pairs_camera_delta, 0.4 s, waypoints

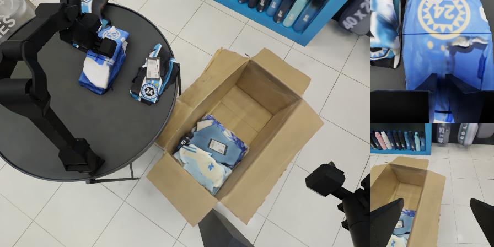R 370 119 449, 42 -45 79, 85 51 -16, 86. L -332 -287 774, 6 0 100, 93 35 -6, 7. Camera 753, 0 -26 -97

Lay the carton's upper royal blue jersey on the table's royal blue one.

R: position x=+0 y=+0 z=+0 | L: position x=+0 y=+3 z=+8 rotation rx=-0.1 ry=+0.7 rz=+0.4 grip=-7
